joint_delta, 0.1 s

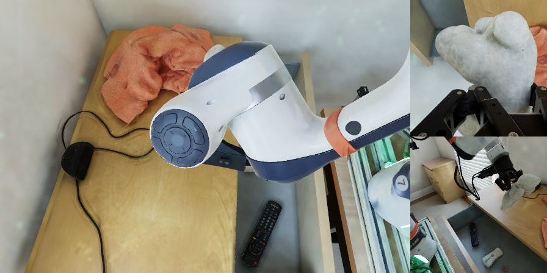R joints -9 5 7 -134 -52 118 131, 457 -170 173, -14 -68 -72, 99 -16 -3, 44. Camera 468 188 671, 3 -46 -89, -100 -5 0

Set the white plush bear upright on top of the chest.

R600732512718413278636460
